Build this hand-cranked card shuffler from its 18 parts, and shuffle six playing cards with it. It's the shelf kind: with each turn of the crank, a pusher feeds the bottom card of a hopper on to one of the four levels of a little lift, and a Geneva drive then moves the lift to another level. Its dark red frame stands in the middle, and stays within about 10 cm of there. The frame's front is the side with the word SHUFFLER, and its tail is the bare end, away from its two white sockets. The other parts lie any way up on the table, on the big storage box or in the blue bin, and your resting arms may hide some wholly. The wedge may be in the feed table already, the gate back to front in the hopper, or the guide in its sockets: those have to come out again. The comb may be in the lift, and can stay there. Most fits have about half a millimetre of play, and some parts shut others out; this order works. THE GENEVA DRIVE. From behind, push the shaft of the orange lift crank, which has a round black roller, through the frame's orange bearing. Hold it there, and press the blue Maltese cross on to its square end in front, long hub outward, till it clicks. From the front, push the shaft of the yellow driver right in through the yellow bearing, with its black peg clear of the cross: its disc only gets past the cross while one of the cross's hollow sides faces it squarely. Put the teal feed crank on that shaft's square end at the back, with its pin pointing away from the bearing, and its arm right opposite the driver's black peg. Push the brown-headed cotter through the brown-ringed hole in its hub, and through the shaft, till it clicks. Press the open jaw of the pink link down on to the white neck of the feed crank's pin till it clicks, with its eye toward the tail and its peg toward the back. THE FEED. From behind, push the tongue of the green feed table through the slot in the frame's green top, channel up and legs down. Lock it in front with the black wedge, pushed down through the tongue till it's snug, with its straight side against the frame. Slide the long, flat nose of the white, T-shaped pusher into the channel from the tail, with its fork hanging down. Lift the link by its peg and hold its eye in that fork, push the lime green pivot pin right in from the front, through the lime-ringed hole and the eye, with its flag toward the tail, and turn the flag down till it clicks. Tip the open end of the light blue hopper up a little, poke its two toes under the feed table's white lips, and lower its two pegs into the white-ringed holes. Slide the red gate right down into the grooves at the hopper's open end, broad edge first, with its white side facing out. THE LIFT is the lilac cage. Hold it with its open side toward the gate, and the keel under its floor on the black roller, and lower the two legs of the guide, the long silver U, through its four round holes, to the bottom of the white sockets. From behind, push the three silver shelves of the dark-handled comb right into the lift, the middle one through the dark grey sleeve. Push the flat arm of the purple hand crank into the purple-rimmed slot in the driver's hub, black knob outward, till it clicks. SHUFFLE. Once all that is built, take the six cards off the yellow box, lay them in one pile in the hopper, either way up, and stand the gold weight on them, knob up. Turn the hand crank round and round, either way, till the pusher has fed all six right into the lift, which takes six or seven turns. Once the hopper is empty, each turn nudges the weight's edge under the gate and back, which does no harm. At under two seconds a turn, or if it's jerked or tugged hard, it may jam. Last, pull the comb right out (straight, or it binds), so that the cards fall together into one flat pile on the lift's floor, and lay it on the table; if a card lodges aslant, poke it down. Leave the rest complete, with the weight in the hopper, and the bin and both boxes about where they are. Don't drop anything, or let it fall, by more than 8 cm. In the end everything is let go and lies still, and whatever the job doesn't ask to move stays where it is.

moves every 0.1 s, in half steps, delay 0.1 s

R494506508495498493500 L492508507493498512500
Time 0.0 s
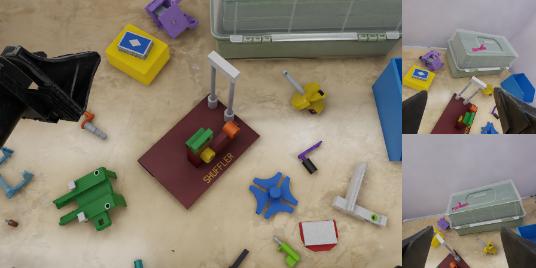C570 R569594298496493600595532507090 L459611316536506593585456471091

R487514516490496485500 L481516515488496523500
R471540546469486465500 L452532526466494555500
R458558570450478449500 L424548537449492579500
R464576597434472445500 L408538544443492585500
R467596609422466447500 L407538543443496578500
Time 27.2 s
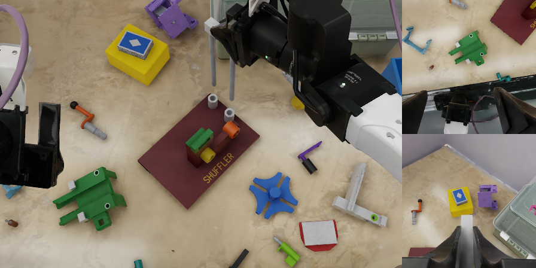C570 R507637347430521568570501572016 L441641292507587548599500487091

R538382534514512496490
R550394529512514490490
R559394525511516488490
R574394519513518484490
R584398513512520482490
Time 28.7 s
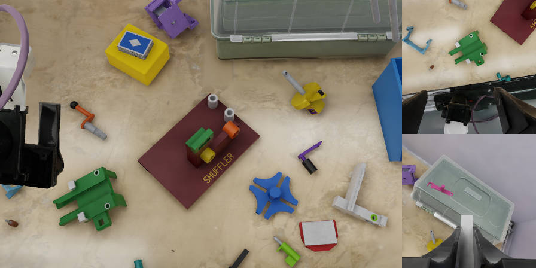C570 R556604350469540586582465546016 L441641292507587548599500487091

R587598435451506456490
R582604431448504457490
R576614425443502458490
R572624420438500460490
R568622411437498462490
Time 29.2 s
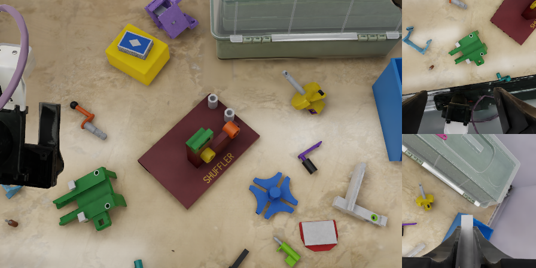C570 R569621342484567573575460553016 L441641292507587548599500487091

R566618406437496464490
R563616400436494466490
R560608392436492468490
R558600386436490471490
R556596382437488473490
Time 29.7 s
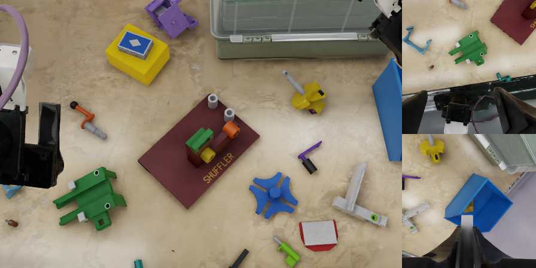C570 R578644331495589545567470567016 L441641292507587548599500487091

R551596378434488474490
R549596374434486476490
R545596372435486477490
R546594371436486480490
R543592376442486481490
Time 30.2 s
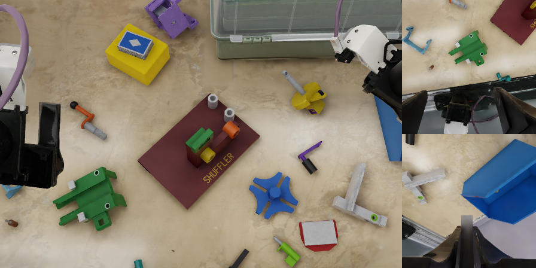C570 R584665316502599514560488579016 L441641292507587548599500487091

R542590387448486483490
R537596400457486484490
R536600411463488485490
R533602429475490487490
R530602448486492488490
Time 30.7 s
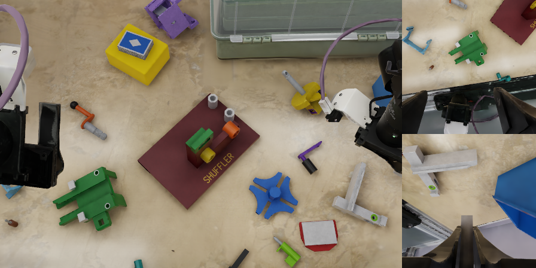C570 R588688302507599491554504584016 L441641292507587548599500487091

R527586462495494488490
R525570470498496490490
R523542474497498489490
R521524473494500490490
R520508467488500489490
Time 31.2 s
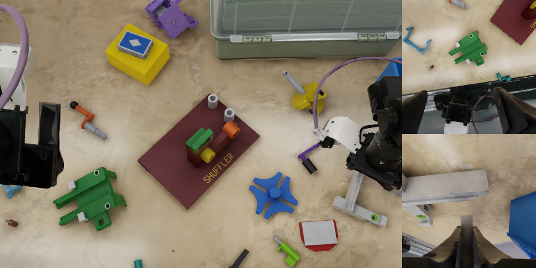C570 R590705300508600496552499586016 L441641292507587548599500487091

R519500460483500489490
R516496457481500492490
R514496453479500493490
R513496450479500493490
R513496450479500493490
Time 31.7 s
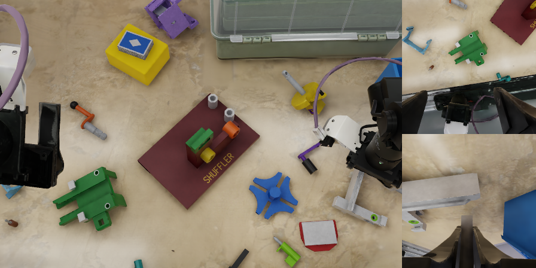C570 R590706301509600499552496585016 L441641292507587548599500487091

R511496454479500493490
R510494456480500494490
R507494461482500495490
R506494467484500496490
R505496473488500498490
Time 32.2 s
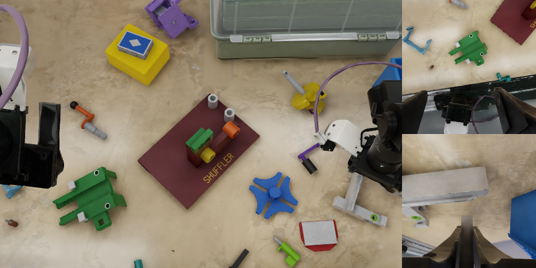C570 R592706298511599495552498585016 L441641292507587548599500487091

R503496481491500500490
R500498491
hold
hold
R498500504
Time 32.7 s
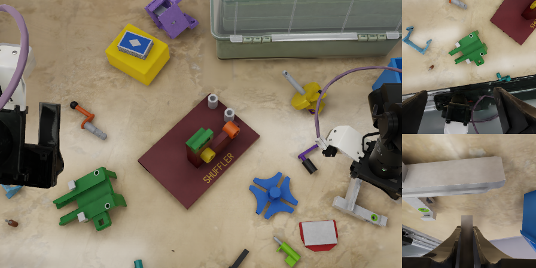C570 R592705295512599490552503585016 L441641292507587548599500487091

R498500504
R498500504
R498500504
R498500504
R498500504
R498500504
R498500504
R498500504
R498500504
R498502504
R498504504
R497512505
R496518507
R494522506503498499490
R496522503
R496526495
R496528495
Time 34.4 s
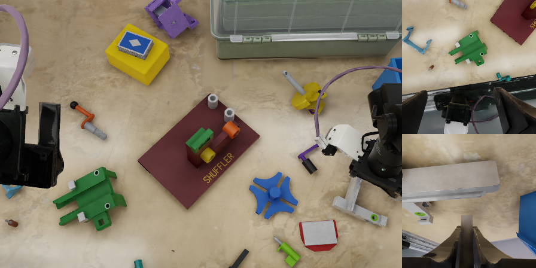C570 R592706296512599492552501585016 L441641292507587548599500487091

R496526495
R496522495496500500490
R496518495
R496516495
R496514495
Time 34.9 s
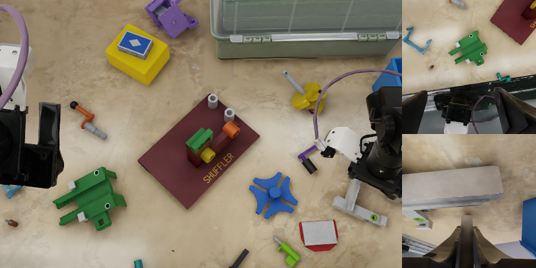C570 R592708296512599492552501585016 L441641292507587548599500487091

R496514495
R495514493
R497512494
R497508496
R497504501
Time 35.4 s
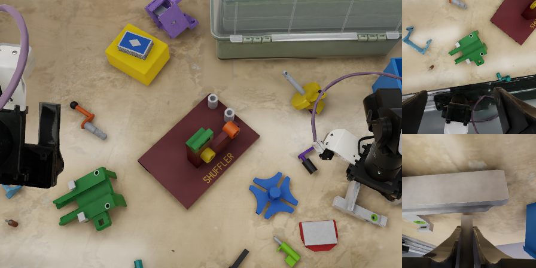C570 R592710295513599490551502586016 L441641292507587548599500487091

R497504501
R496502503
R496502503
R496502503
R496502503
R496502503
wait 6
R497500501499500502536 L503502511496492498500
R497500501499500502536 L505504521493486496500
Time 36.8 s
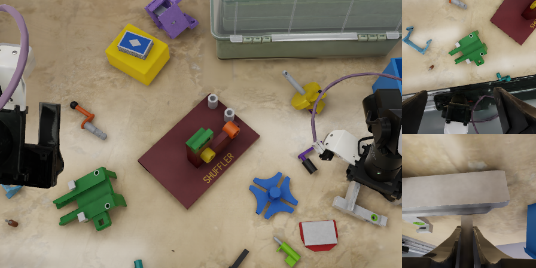C570 R592710295514599490552502586018 L441641292507587548599500487091

R498498499500500500531 L513516557484464492500
L517526586474446489500
R503490499 L516548619468428488500
R502486496 L511564633465420488500
R499460493496500498500 L501588630464418490500
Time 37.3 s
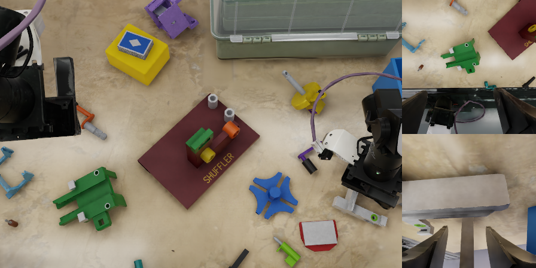C570 R592711296512599490552502585051 L444646307500593536599496510091

R498432487492500498500 L495590624470418493500
R495412497496500498500 L487600613474420498460
R494402511503500499500 L483608609476422498460
R497418510505500498500 L474622595476426503460
R499438502 L466630589478428504477
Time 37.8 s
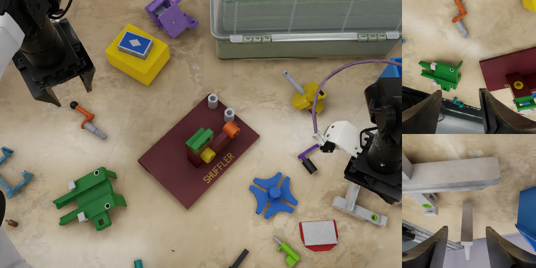C570 R591701297512599489552503585051 L444668331492599511584501554050

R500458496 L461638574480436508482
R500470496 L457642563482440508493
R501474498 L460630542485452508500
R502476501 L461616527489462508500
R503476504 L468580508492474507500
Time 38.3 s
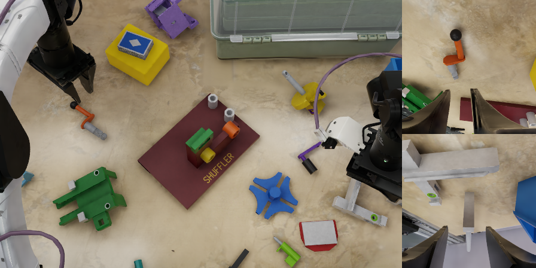C570 R590698296513598488552504585051 L438696344489599492561513578030

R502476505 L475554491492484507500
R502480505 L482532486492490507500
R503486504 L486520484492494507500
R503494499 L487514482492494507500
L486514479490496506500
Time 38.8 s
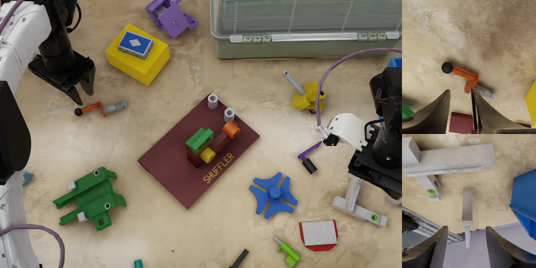C570 R590695297512599490552502585051 L436703346489599492555513582030

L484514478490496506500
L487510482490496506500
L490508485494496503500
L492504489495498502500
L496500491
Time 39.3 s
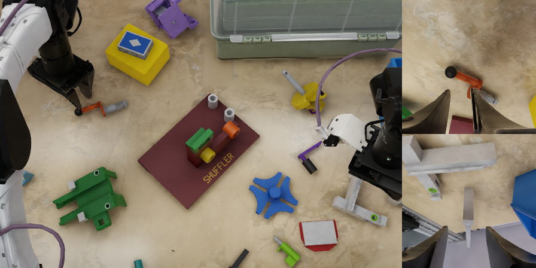C570 R590695296513599489552503585051 L435706345487599489553516583030

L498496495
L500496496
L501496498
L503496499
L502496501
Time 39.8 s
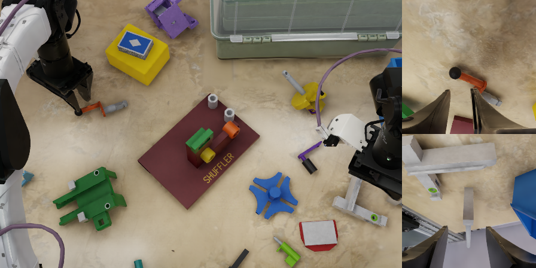C570 R590695296513599489552503585051 L434706344487598488553518583030

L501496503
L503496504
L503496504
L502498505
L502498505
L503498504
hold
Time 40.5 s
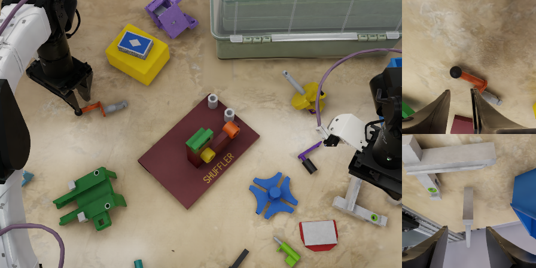C570 R590695296513599489552503585051 L434705344487598487553518583030

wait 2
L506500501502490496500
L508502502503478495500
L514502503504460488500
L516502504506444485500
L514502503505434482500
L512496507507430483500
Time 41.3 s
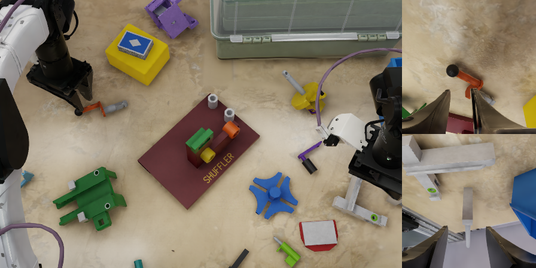C570 R590695296513599490552502585051 L436707343492599485540517590030

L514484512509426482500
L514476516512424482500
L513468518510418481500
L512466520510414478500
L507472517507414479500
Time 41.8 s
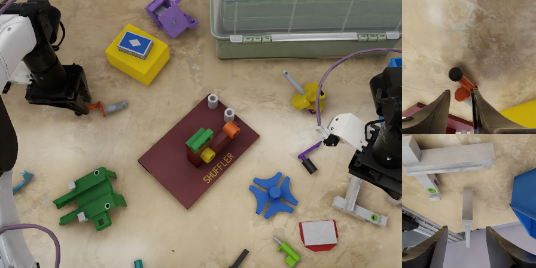C570 R590695297513599490552502585051 L436709342506598484500516599030

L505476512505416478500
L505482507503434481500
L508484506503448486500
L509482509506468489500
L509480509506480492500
